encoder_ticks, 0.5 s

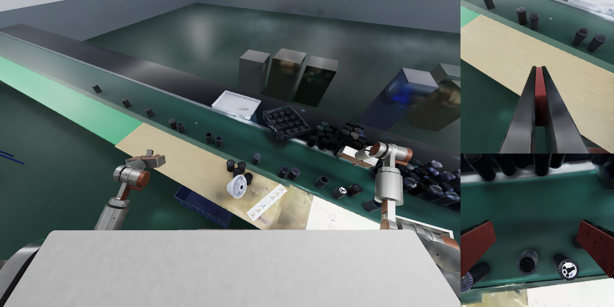R joints 121 -61 -76 -62 12 72 10, 567 -714 234, 39 -27 -88, -57 -82 0, 83. L joints -84 -88 105 -114 12 62 -18, 556 421 294, 74 1 -68, 3 -100 2, 0. Torso joints 272. Base. Camera 62 2 1005, 59 0 -81, 0 -100 0
3425,1358,1179,1345,2185,2870,2164,83,1092,1043,3238,749,2190,2756,1841,0,272,0,0,2048

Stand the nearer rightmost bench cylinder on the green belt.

3425,1358,1178,1345,2185,2870,2163,84,1092,1043,3238,749,2190,2756,1841,0,272,0,15,2080
